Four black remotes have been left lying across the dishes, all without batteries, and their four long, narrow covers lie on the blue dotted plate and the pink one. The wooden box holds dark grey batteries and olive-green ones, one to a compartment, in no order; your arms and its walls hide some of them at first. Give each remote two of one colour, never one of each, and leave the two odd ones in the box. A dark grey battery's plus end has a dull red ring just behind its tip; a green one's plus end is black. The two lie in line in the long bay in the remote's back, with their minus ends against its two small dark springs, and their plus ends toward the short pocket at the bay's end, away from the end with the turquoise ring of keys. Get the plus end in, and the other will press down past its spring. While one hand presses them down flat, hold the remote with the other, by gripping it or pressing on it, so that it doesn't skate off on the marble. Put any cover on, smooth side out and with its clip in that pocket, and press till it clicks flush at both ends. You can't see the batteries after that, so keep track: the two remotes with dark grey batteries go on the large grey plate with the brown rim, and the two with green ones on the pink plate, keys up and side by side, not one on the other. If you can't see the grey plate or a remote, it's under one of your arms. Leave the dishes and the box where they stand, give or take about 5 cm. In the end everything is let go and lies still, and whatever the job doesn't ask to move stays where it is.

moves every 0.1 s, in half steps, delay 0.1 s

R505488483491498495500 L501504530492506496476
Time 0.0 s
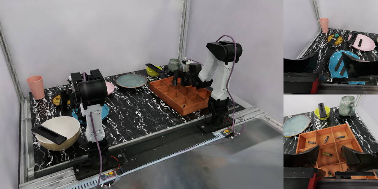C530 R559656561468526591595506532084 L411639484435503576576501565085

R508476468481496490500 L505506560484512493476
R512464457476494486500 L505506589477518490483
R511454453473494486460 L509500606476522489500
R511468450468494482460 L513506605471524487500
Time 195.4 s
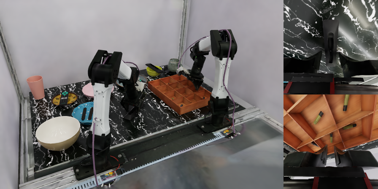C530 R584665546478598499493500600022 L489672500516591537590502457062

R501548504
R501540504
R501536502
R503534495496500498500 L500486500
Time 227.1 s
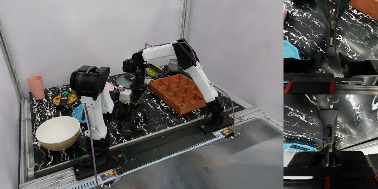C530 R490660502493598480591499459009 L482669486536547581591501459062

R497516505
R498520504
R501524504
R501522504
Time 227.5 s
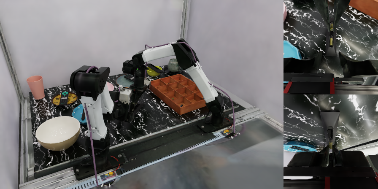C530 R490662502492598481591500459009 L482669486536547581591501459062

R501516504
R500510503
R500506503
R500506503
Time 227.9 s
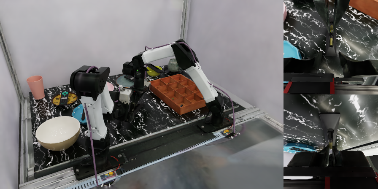C530 R489664503492598481591500459009 L482669486536547581591501459062

R503506503
R503504503
hold
hold
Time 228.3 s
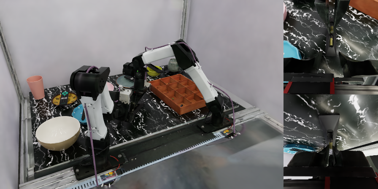C530 R490665502492598480591499458009 L482669486536547581591501459062

R500496503
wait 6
R501502502 L503506500
R501506502501502502491 L506510501500502500500
R500512500 L504510502
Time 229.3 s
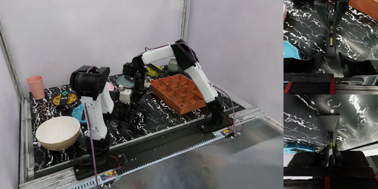C530 R490665502492598480590499457009 L482669486536547581591500459062

R498514501 L503508503
R497512503 L500506503
R497512503 L500504503
R497506505 L500504503
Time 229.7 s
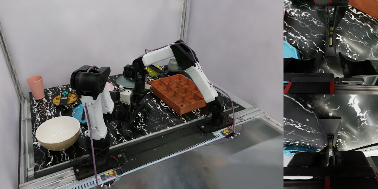C530 R490668502492598480590499457009 L482669486537547580591500458062

R497502505 L500504503
R500502510 L500504503502500499468
R503502516 L500504503502500499468
R505500522 L500500503502500499478
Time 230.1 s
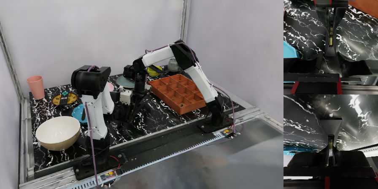C530 R490668502491598480590499457009 L482670486537546580591500458044

R506500523 L498500501500500500487
R505500519 L497500500500500500487
R502500512 L499500498500500500487
R499500506
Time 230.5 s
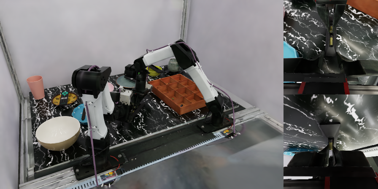C530 R491668505491598481589499455009 L482670486537546581591500458044

R499500506
R499500506
R499500506
R499500506
R498500504
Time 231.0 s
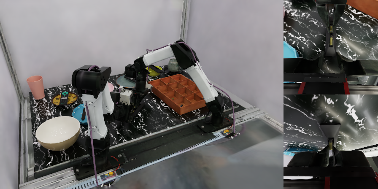C530 R491668505491598481590499456009 L482670486537546581591500458044

R497500505
R495500504
R495500504
R495500504
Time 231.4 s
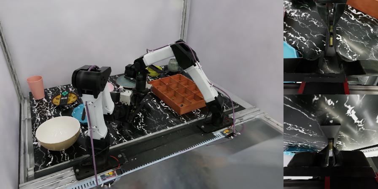C530 R491668505491598480590499457009 L482670486537546581591500458044

R495500504
R495500504
R497500503
R497500503
R497498503
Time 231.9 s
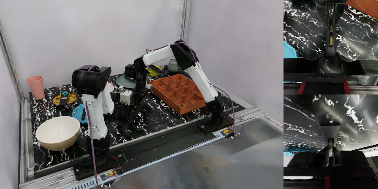C530 R491668505492598480590499457009 L482670486537546581591500458044

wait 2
R498494501
R498494501500500500514
R498496501500500500511
R498496501500500500510
hold
R506504495
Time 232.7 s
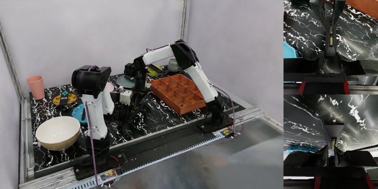C530 R490667506490598481590501457020 L483670486538546581591500458044

R506504495
R506488495
R506474495
R506474495
R506478495
R508486494
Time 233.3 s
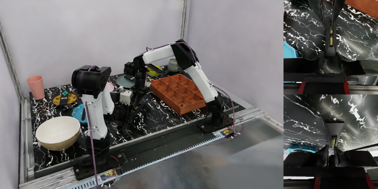C530 R490665506490598481590501457020 L483670486538546580591500458044

R508490494
R506494495511500494486
R503498497524500488486
R503502500534500485491
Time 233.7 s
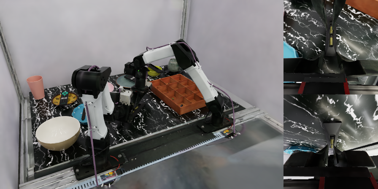C530 R492666507494598483590498457004 L483670486538546580591500458044

R499500496540502483500
R497498497543502483500
R501496504546506483500
R500492510535506489500
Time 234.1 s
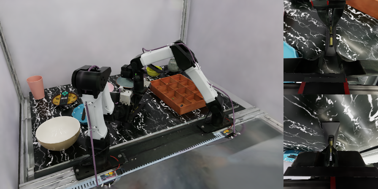C530 R492668505504600501591497458003 L483670486538546580591500458044

R502490512525506495500
R502488512516506497500
R500488510513504500500
R500488510510504500500
